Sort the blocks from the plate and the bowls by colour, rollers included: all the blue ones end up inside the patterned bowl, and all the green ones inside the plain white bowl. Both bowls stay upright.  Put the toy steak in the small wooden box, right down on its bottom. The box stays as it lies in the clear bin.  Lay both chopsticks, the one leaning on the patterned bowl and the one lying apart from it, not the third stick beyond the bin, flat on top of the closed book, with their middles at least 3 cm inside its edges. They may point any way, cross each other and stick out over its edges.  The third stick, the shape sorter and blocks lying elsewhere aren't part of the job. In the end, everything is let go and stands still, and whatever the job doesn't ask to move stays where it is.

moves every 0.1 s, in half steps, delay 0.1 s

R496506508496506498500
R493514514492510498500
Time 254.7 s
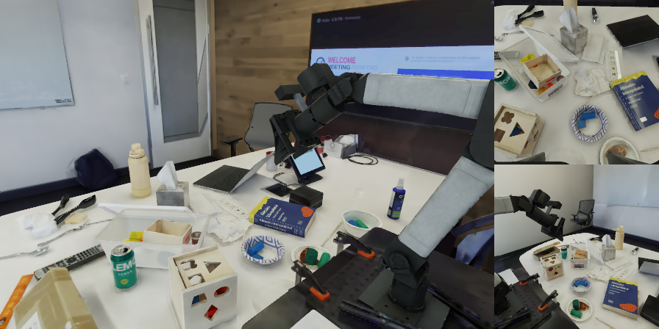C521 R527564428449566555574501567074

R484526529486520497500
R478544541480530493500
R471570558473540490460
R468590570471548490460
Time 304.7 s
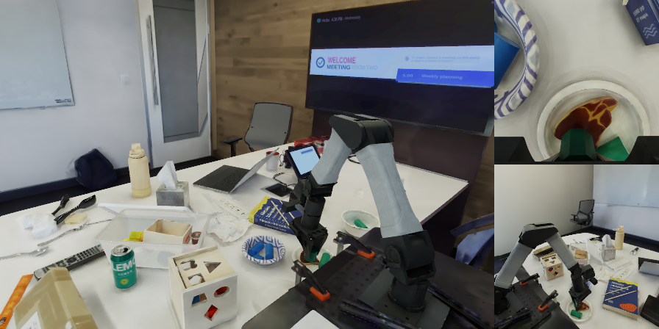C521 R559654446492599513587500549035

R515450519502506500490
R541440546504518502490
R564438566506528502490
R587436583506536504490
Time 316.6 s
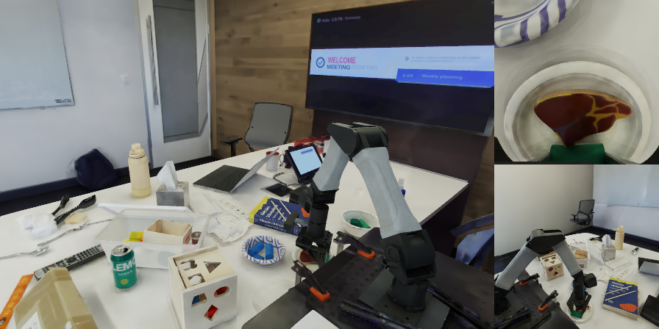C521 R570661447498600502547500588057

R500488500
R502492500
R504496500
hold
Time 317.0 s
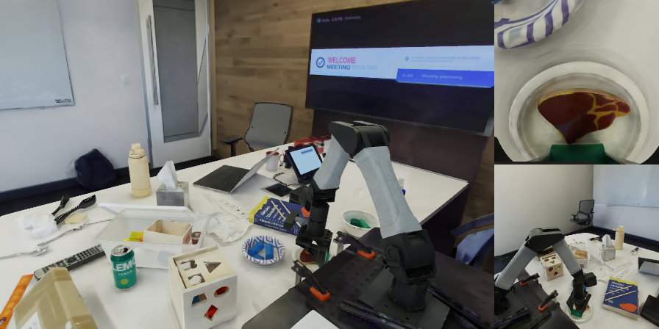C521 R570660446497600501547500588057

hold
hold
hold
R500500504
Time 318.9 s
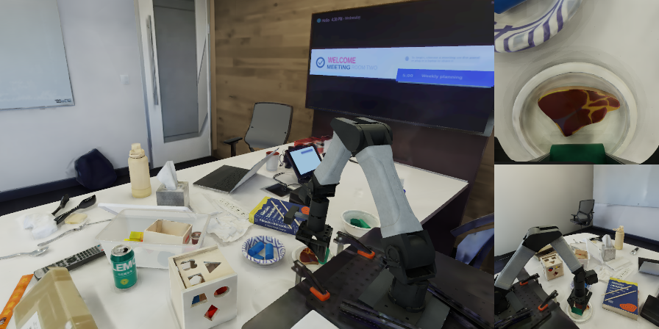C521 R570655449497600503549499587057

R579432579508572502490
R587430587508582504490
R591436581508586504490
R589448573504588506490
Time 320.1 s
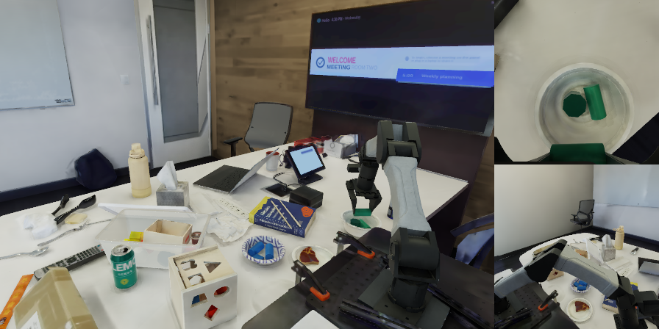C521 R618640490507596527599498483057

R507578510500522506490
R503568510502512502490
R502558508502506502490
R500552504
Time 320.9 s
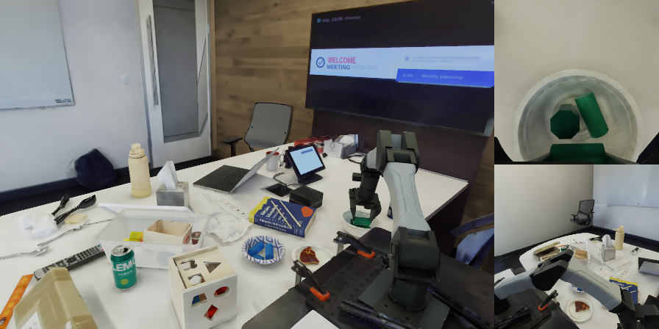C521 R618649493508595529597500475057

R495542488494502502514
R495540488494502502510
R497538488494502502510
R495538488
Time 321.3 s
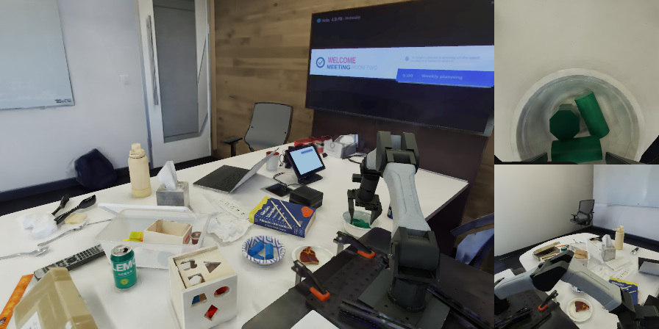C521 R618650492507595529597500474067

R495534490
R498522494
R500506500
R502494506
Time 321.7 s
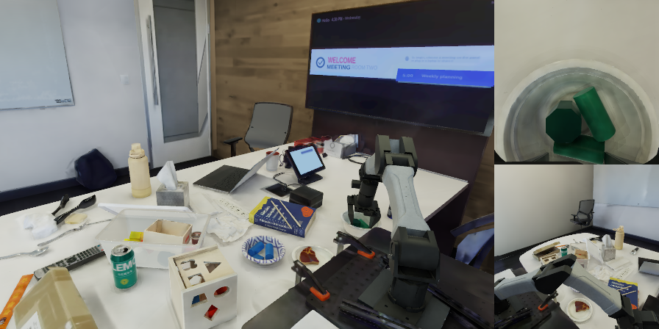C521 R618655490507596526597500474065

R500492506
R500492506
R500494504
R500494504
R502494502
R500494502
R500496500
R500496502
R500496500
R500496500
R500496500
R500496500
R500496500
R500496500
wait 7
R500488500
R500478500
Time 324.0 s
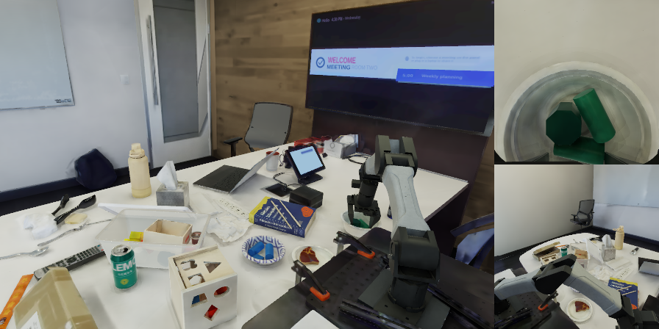C521 R618655491507596527596500474065

R498460498
R494448492
R470438476494500504500
R447436457489502509500
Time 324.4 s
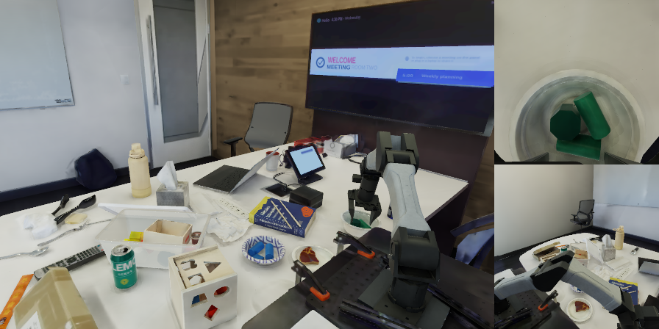C521 R618648492508595529596501474065

R414438435481502513500
R387442423477500515500
R364464410473498518500
R356486401473496518500
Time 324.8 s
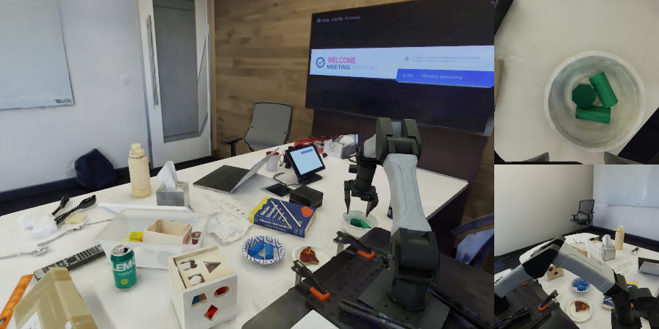C521 R607636486504597526596503474065

R358516399473496516500
R364538398473496514500
R370546406475494512500
R375546417479492509500
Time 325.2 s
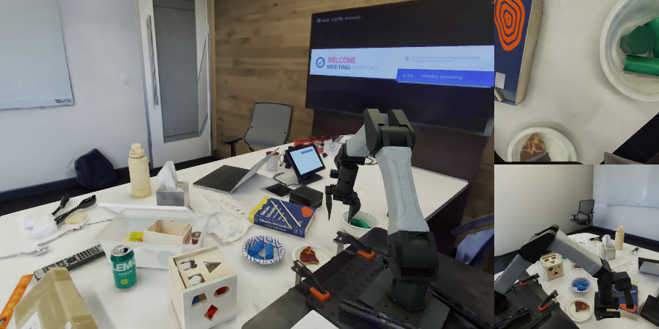C521 R585637470497599512598506479065

R390536435486492507500
R405526450490492507500
R426522464494496504500
R442522473494498504500
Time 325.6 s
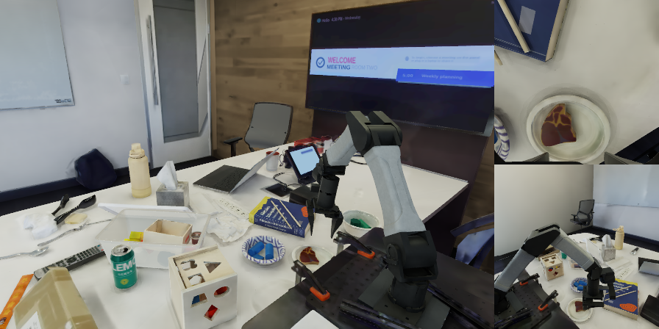C521 R567643458494600502599506485065

R461528482
R471534484496498502500
R483538487
R489542489
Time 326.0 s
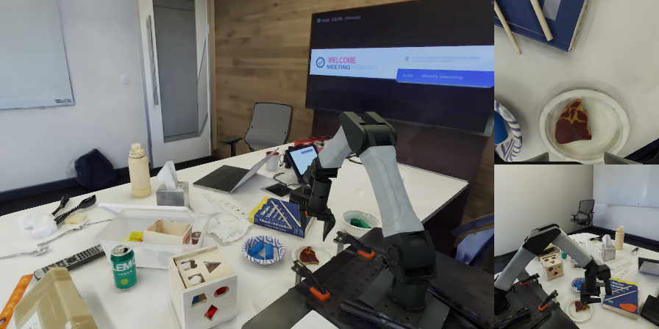C521 R561645456493600502599508487065

R493544486494500500500
R495546484492502500500
R495544478490502499500
R497542476488500499500
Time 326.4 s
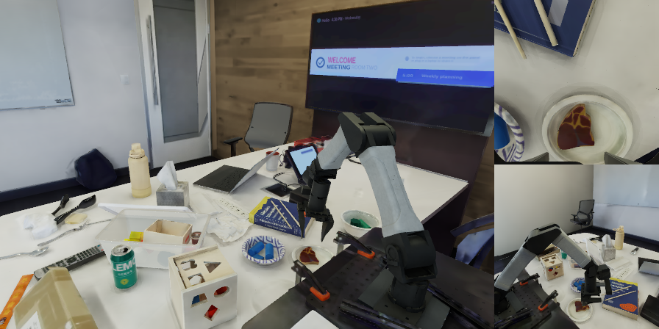C521 R560646457492600505599508487065

R497538476488500499500
R497536476488500499500
R497534478490500499500
R497534478490500499500
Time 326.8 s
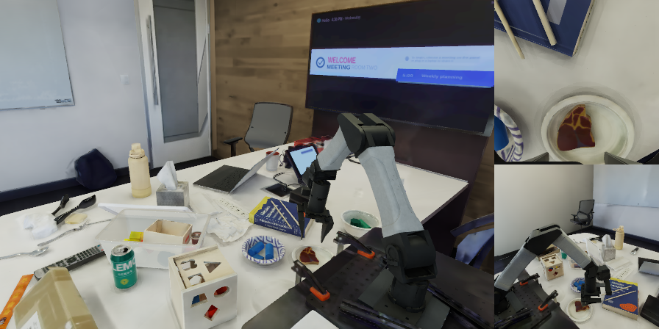C521 R560647457492600504599508487065

R499528480490500501500
R499516486494500500500
R500504494
hold
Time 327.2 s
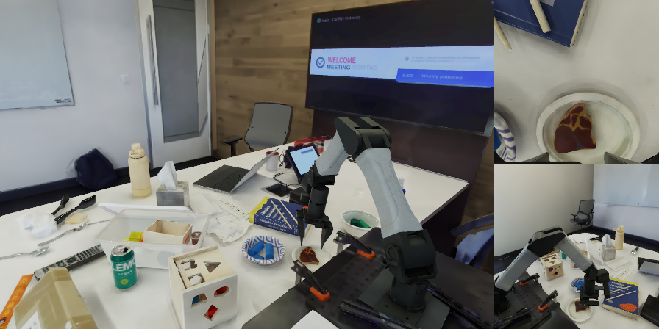C521 R560651454493600500599507487065

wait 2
R496504502500504500500
R492512502500510500500
R492528502500508500500
R492544502
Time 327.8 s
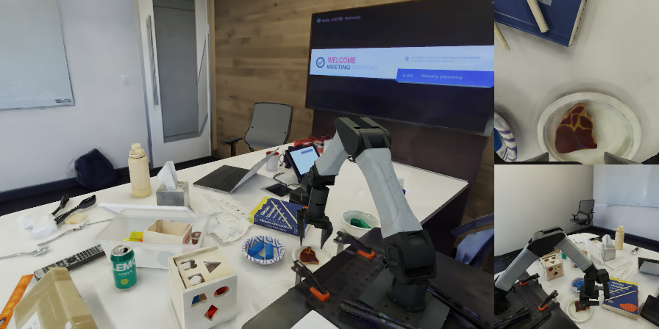C521 R559651455492600500598508484065

R494552500
R494548502
R494536506
R495528510
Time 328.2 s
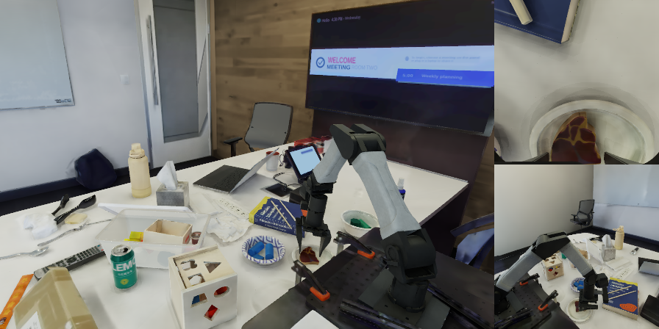C521 R559659453493600498598507483065

R495516510
R495510510
R496504508
R496502508
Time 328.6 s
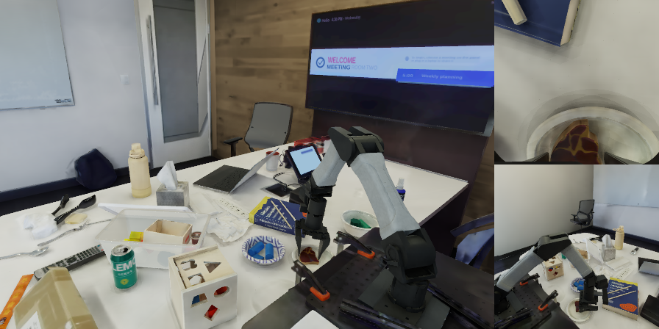C521 R559661454493600499598507483065

R498502506
R498502506
R498502506
R498502506
R498500506502500500460
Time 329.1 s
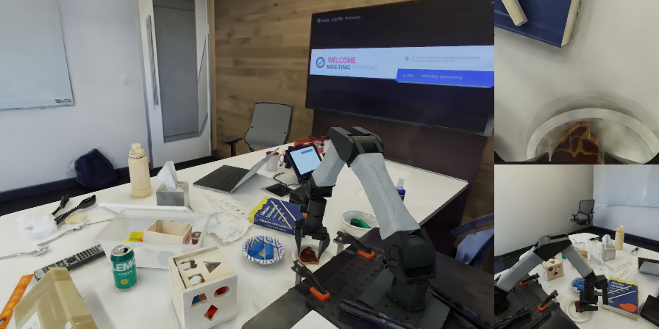C521 R558662454493600499598507483065

R498498508502500500460
R498498506502500500460
R500498504502500500460
R500498502500500500460
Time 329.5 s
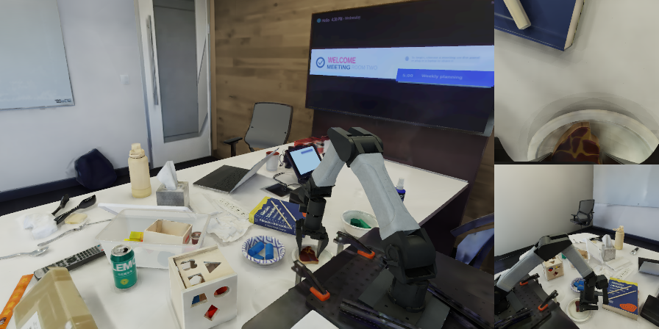C521 R558662455492600500598508483056

R502492500
R502486500
R502488498
R502488498
R502488498
R502488498
R502488498
R502488498
R502488498
R500488500
R500490502
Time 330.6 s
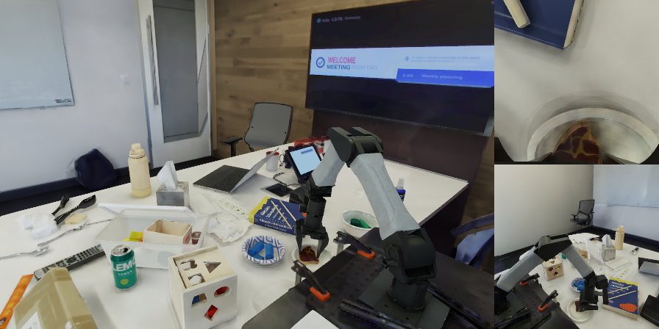C521 R558662454493600499598507483056

R500490506
R498490506
R498492506
R500494506
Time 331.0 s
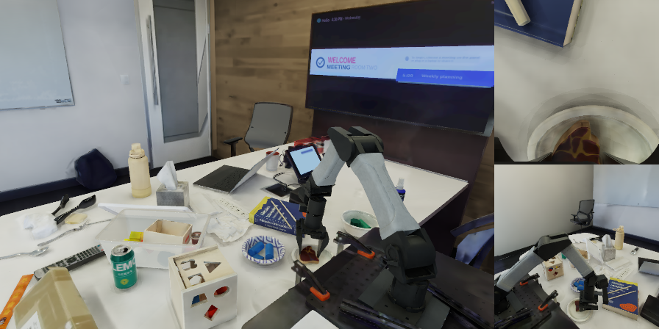C521 R558661454493600499598507483056

hold
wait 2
R500492500
R500482500
R496460500
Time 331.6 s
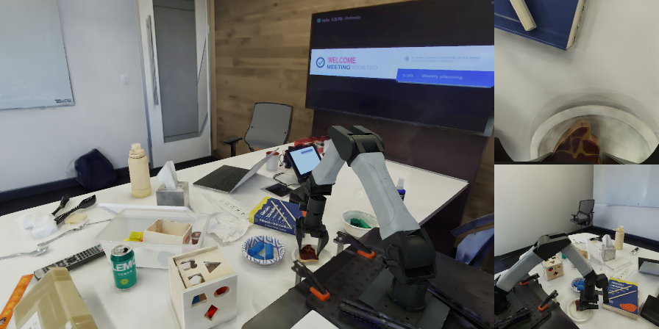C521 R558659454492600500598507483056

R492440500502498500490
R482410499504494502490
R472390496504492502490
R453380491504486502490
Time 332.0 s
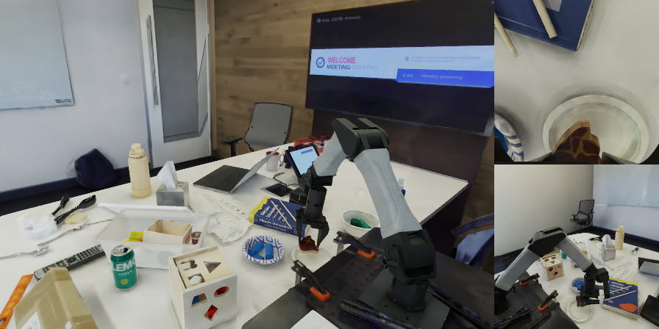C521 R556647456492600504598509485056

R437382488502480500490
R407396486506472502490
R387408483508466504490
R371426482518462507490
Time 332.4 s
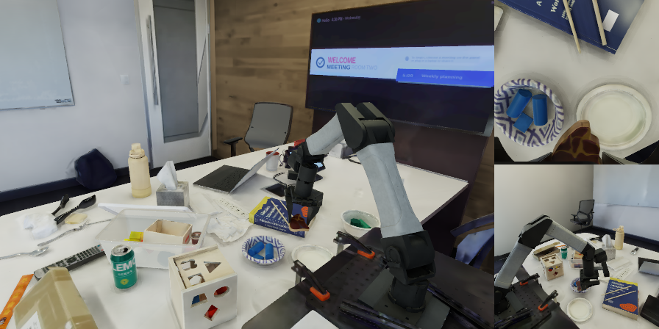C521 R545630458489599509599511496056

R365438486529460512490
R359446493533462516490
R352452507537462520490
R345458518539464522490
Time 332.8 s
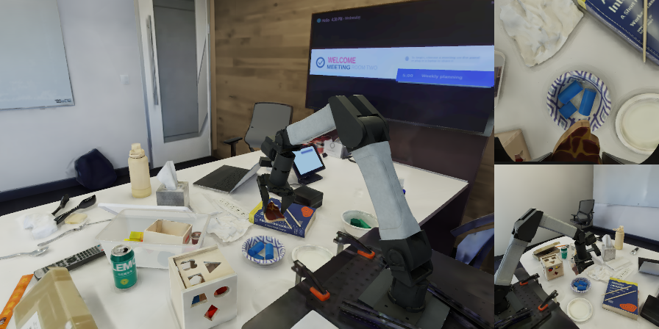C521 R522619453480596518597516520056

R339460526542466524490
R336466530542468528490
R334478530542470528490
R336502530540472526490
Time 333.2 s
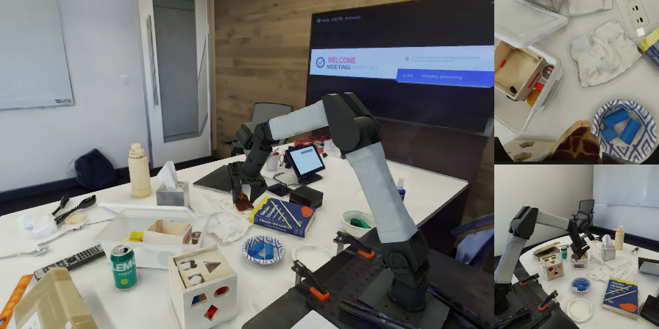C521 R493607454460585533587524544056

R335522528536474524490
R338544530531478520490
R338552536527482518490
R358564539523486517490
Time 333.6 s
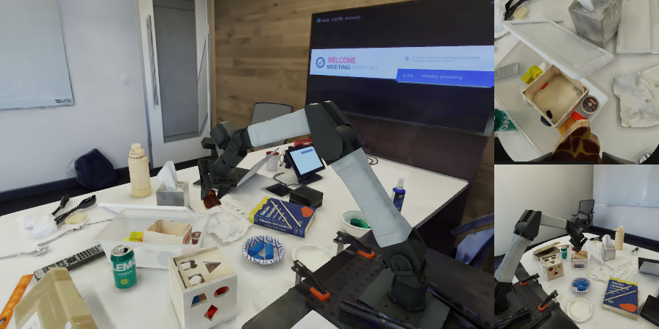C521 R470608456447575538578526558056

R380574539521490515490
R414578533519492511490
R432576530516494507490
R447566523512496505490
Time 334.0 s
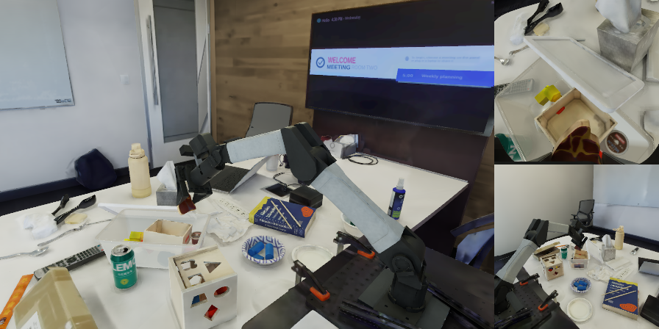C521 R452615460438567541571526565056

R451554519512496505490
R459546515510498505490
R467544512508498504490
R472546508506498502490
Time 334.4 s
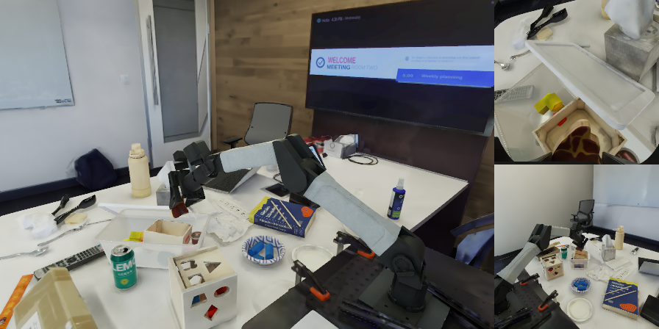C521 R445619463435563543570526567056

R478550507
R486550505
R492550500
R498550496
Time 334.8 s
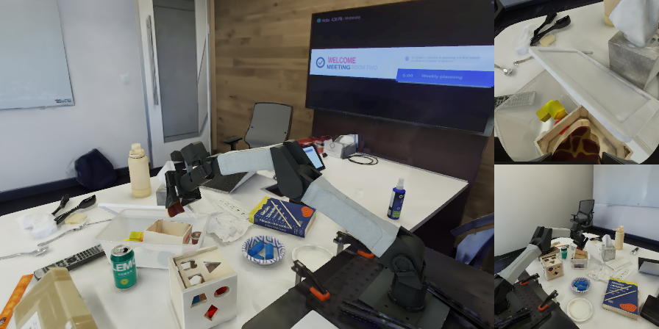C521 R442619465433560544569526568056

R498550496
R498550496
R500550496
R500544496
R500528498
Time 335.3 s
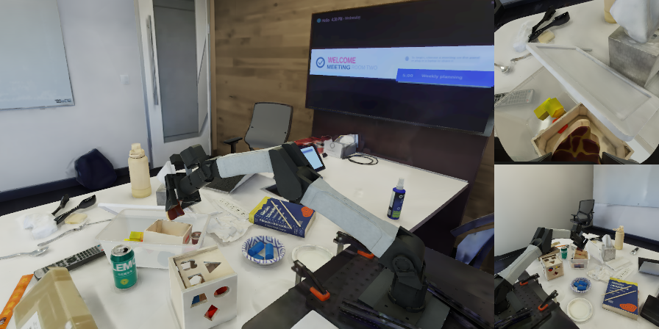C521 R442624464435562544569525568056

R498510502
R498496504
R498492504
R498492502
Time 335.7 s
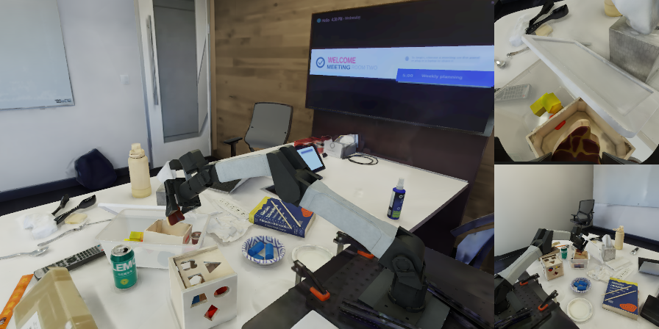C521 R442626464435562544569524568056

R500496502
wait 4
R498508500500500502490
R492516502500498502490
R484536503502496502490
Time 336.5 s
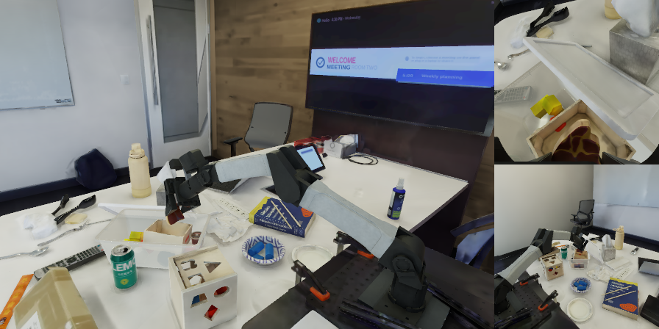C521 R442626464434561544569524568056

R478554505
R482564501
R490564497
R496556492
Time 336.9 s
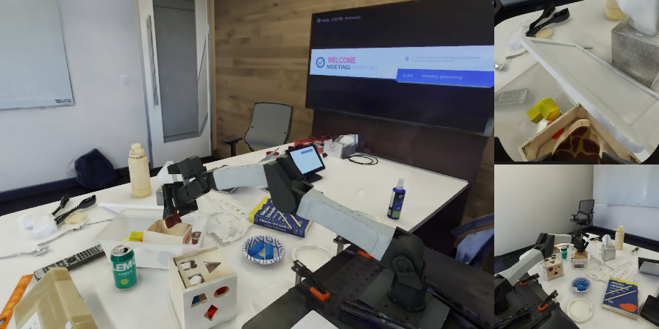C521 R439634466434560545568524569056

R496544492
R492532494
R492528494
R492528494
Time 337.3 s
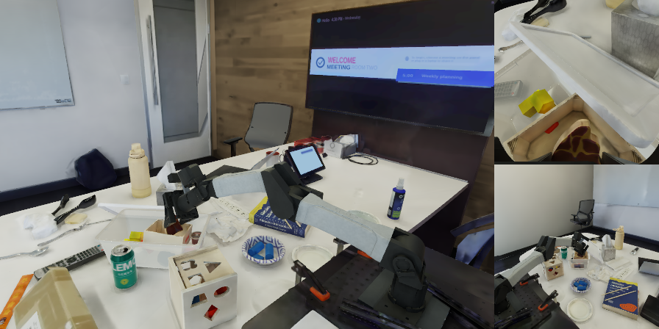C521 R440638466434561544569524569056

R494528494
R496526492
R496522492
R496514494500496502514
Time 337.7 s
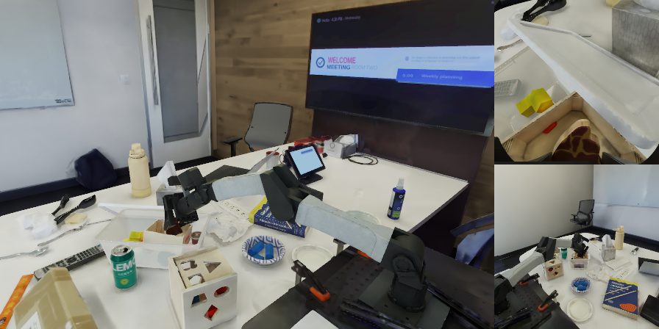C521 R439641466434561544568524569056

R494510494500496502509
R494508494500496502508
R498512492
R498512492
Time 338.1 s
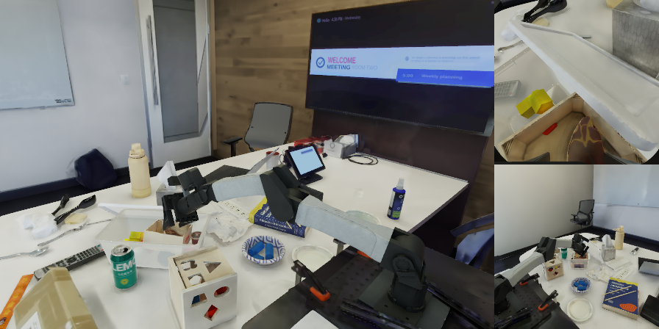C521 R439641466433560545568524569062

R500514492
R502516492
R504516494
R504512496
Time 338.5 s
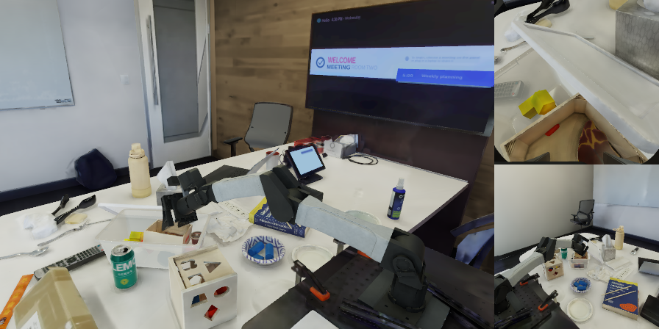C521 R438641466432559544567525570063

R504508498
R504504500
R504502500
hold
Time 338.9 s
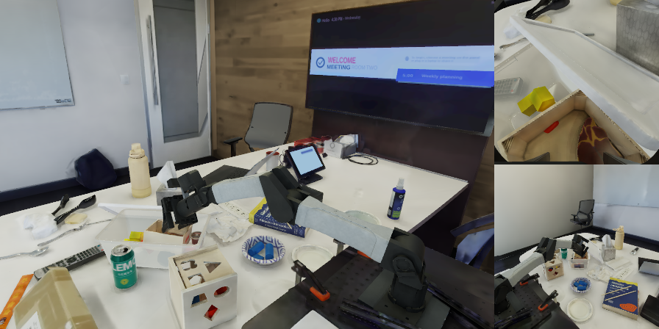C521 R439643465433560543567525570063

hold
R500494502
R500492502
R500492502
R498492502
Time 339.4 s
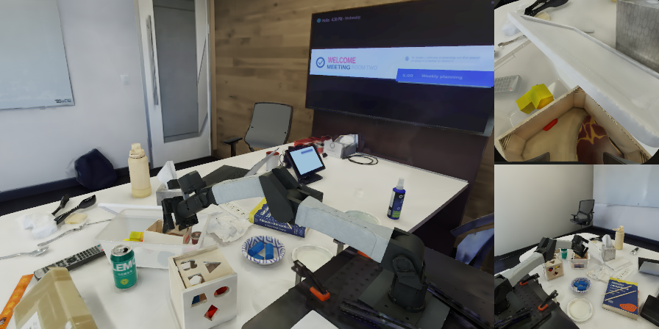C521 R439644465433561543567524570063

R498490502
R498490502
R498490502
R498492502
R498492502
R498492502
R498492502
R498492502
R498492502
R498492502
R498492502
R498492502
R498492502
R498492502
R500494502
hold
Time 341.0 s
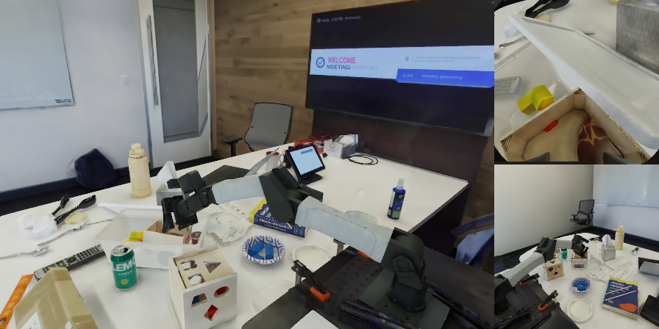C521 R439643465433560543567524570063

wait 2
R502488500
R500478500
R502460500
R500442500
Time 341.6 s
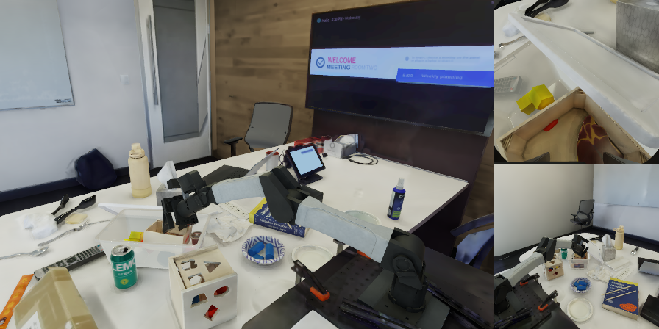C521 R439643465433561543567524570063

R504418498
R508408496
R523404485
R537406476
